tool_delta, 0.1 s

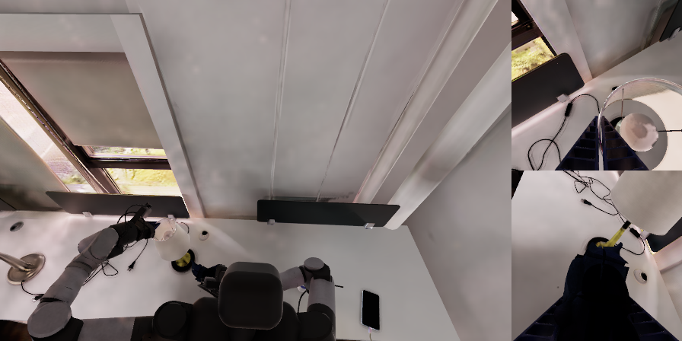R -220 1094 342, -79 51 35, 14 -41 90, 56. L -452 928 522, 34 66 67, 84 11 -53, 6. Camera 1293, 0 73 68, 100 0 0

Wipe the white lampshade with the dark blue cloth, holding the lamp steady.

R531505498502506481460 L500500500500500500494
